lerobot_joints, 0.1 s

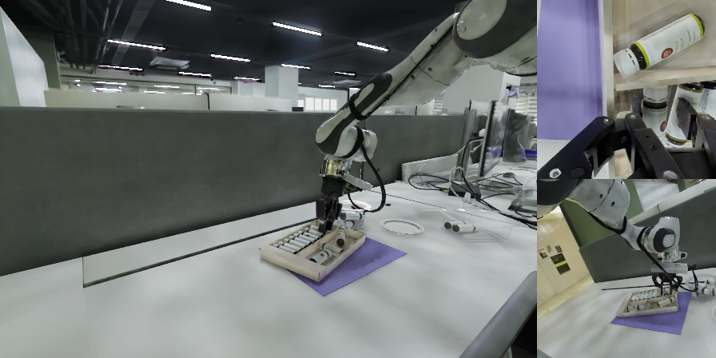R joints -20 59 12 -76 8 125 -32, 690 -82 27, -10 29 -95, -21 93 31, 32. Camera 149 525 361, 80 -57 -21, -58 -81 -1
{"j1.pos": -20.2, "j2.pos": 59.3, "j3.pos": 12.1, "j4.pos": -76.0, "j5.pos": 7.8, "j6.pos": 125.2, "j7.pos": -32.0, "grip.pos": 39}

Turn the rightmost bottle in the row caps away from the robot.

{"j1.pos": -20.5, "j2.pos": 59.5, "j3.pos": 12.2, "j4.pos": -76.6, "j5.pos": 9.0, "j6.pos": 127.0, "j7.pos": -33.6, "grip.pos": 39}
